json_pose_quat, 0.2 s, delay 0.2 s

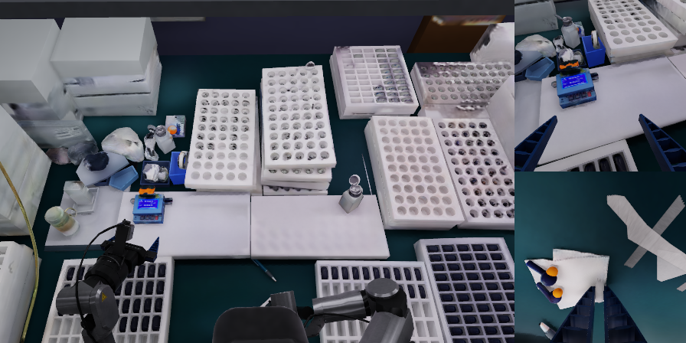R 232 -69 2, 16 14 -98, -51 86 4, 9. L 437 317 218, 80 -21 -57, -26 -97 0, 101. Camera 46 -15 1302, 49 -3 -87, -3 -100 2
{"right": {"position": [0.232, -0.069, 0.002], "rotation": [0.097, -0.263, 0.959, 0.048], "gripper": 0.009}, "left": {"position": [0.437, 0.317, 0.218], "rotation": [0.061, 0.878, -0.116, 0.461], "gripper": 0.101}}

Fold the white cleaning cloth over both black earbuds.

{"right": {"position": [0.234, -0.071, 0.023], "rotation": [0.097, -0.262, 0.959, 0.047], "gripper": 0.006}}
